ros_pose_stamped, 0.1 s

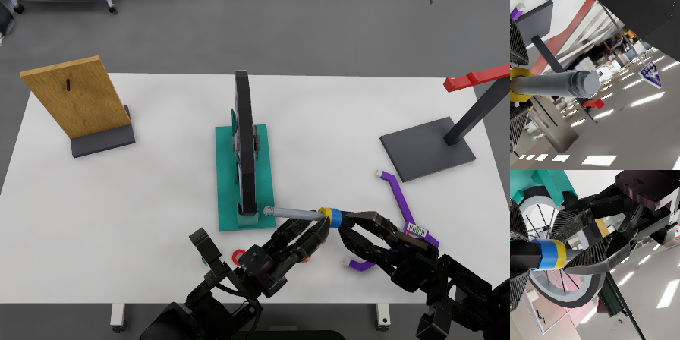R 375 -157 174, 53 85 7, 36 -30 88, 28. L 377 -106 190, 65 -75 11, -50 -32 80, 42. Camera 154 26 861, 43 -2 -90, 1 -100 3
right_pose: {position: {x: 0.3754, y: -0.1569, z: 0.1744}, orientation: {x: 0.339, y: 0.590, z: 0.732, w: 0.027}}
right_gripper: {position: 0.0279}
left_pose: {position: {x: 0.3774, y: -0.1057, z: 0.1903}, orientation: {x: 0.665, y: 0.029, z: 0.466, w: 0.583}}
left_gripper: {position: 0.0424}

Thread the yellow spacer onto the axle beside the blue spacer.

right_pose: {position: {x: 0.3755, y: -0.1570, z: 0.1741}, orientation: {x: 0.338, y: 0.591, z: 0.732, w: 0.027}}
right_gripper: {position: 0.0000}
left_pose: {position: {x: 0.3763, y: -0.1037, z: 0.1897}, orientation: {x: 0.666, y: 0.029, z: 0.466, w: 0.582}}
left_gripper: {position: 0.0501}
